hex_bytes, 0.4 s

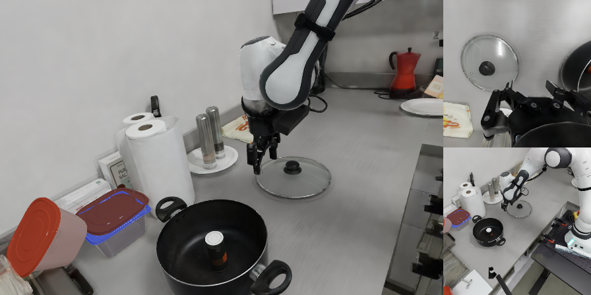R 75 403 641, 3 100 1, -60 2 -80, 87. Camera 529, -6 45 89, 99 13 0

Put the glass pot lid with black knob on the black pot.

8125B58428057F97FC012
